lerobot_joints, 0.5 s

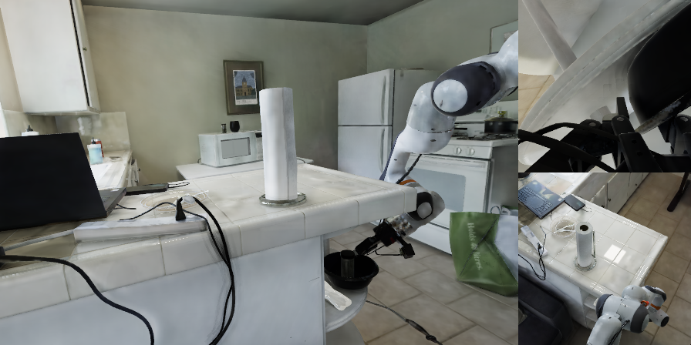R joints -16 62 -16 -99 105 118 -115, 617 -180 41, 64 54 -56, -23 82 52, 29. Camera 243 692 539, 65 -73 -19, -75 -66 -7
{"j1.pos": -16.1, "j2.pos": 62.0, "j3.pos": -15.8, "j4.pos": -99.0, "j5.pos": 105.1, "j6.pos": 118.1, "j7.pos": -115.1, "grip.pos": 34}

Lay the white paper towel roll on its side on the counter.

{"j1.pos": -15.8, "j2.pos": 61.6, "j3.pos": -16.1, "j4.pos": -98.7, "j5.pos": 104.4, "j6.pos": 118.0, "j7.pos": -114.4, "grip.pos": 48}
